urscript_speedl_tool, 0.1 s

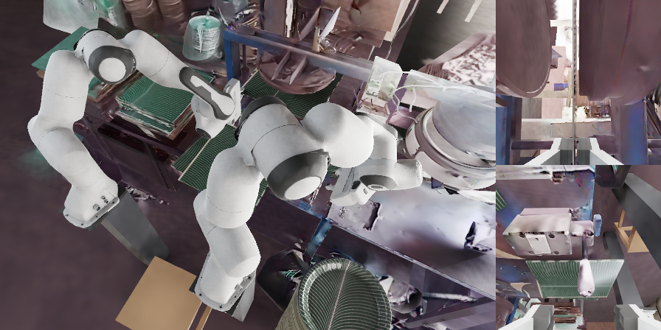R 294 885 530, -63 70 34, -47 0 -88, 45. L -27 904 996, 53 -1 85, 1 100 0, 2. Camera 1121, 0 83 56, 100 0 0

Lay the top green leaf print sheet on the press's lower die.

speedl(in_tool([-0.004, 0.015, 0.019, -0.01, 0.01, 0.03]), a=5) # right
rq_move(108) # right
speedl(in_tool([-0.005, 0.002, -0.004, 0.02, -0.02, -0.01]), a=5) # left
rq_move(255) # left
